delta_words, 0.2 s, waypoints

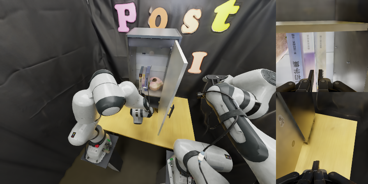R 427 461 438, -3 84 55, 100 4 0, 0. L 25 662 714, 8 -15 99, -100 -2 8, 12. Camera 1061, 0 69 73, 100 0 0

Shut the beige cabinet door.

R left 35 up 25 near 5 tipaway 5 ccw 12 tipleft 3 open 1 L left 60 near 50 tipaway 2 ccw 7 close 1
